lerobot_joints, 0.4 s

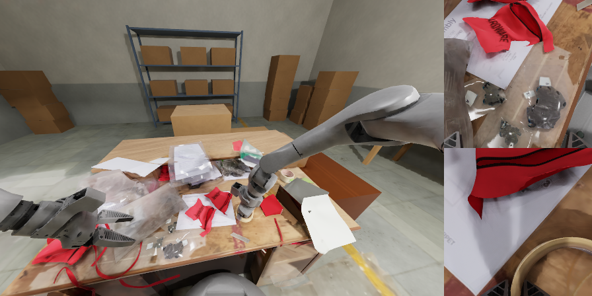R joints 53 -29 -139 -109 120 -29 -23, 430 -76 20, 13 14 -98, 74 -68 0, 8. L joints 127 52 -73 -138 -31 38 -63, 283 343 202, 30 -44 -85, -83 -56 0, 83. Base. Camera 48 22 679, 85 0 -52, 0 -100 0
{"right_j1.pos": 53.3, "right_j2.pos": -29.1, "right_j3.pos": -138.8, "right_j4.pos": -109.4, "right_j5.pos": 120.2, "right_j6.pos": -29.5, "right_j7.pos": -23.5, "right_grip.pos": 7, "left_j1.pos": 127.1, "left_j2.pos": 52.4, "left_j3.pos": -73.1, "left_j4.pos": -137.6, "left_j5.pos": -30.8, "left_j6.pos": 38.0, "left_j7.pos": -63.1, "left_grip.pos": 69, "forward.pos": 0.0, "left.pos": 0.0, "turn_left.pos": 0.0}

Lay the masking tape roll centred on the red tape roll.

{"right_j1.pos": 63.3, "right_j2.pos": -32.3, "right_j3.pos": -137.0, "right_j4.pos": -116.9, "right_j5.pos": 127.1, "right_j6.pos": -34.3, "right_j7.pos": -25.5, "right_grip.pos": 1, "left_j1.pos": 127.1, "left_j2.pos": 52.4, "left_j3.pos": -73.1, "left_j4.pos": -137.6, "left_j5.pos": -30.8, "left_j6.pos": 38.0, "left_j7.pos": -63.1, "left_grip.pos": 70, "forward.pos": 0.0, "left.pos": 0.0, "turn_left.pos": 0.0}
